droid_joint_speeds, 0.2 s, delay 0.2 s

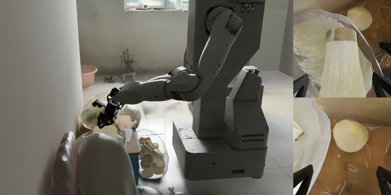R joints -15 -2 21 64 -15 -31 7, 678 8 89, 63 42 -66, 37 -90 -22, 89. L joints 41 41 -65 -82 75 46 -18, 652 169 175, 40 -23 -89, -39 -92 6, 89. Camera 552 1806 921, -8 -94 -34, -100 9 0

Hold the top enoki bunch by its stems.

[-0.10, -0.07, 0.17, -0.11, -0.20, 0.01, -0.04, 0.01, 0.14, 0.04, -0.20, 0.01, 0.13, -0.07, 0.00, 0.01]
